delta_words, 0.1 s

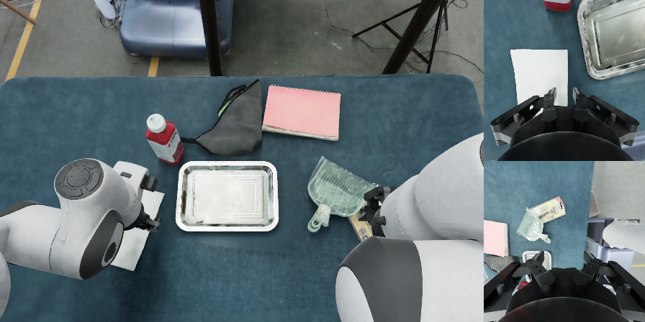R 201 559 80, -2 100 -3, 1 -3 -100, 85. L -244 801 167, 0 100 0, 96 0 -28, 38. Camera 864, -1 93 38, 100 1 0

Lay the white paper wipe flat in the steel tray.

L left 1 down 23 tipaway 0
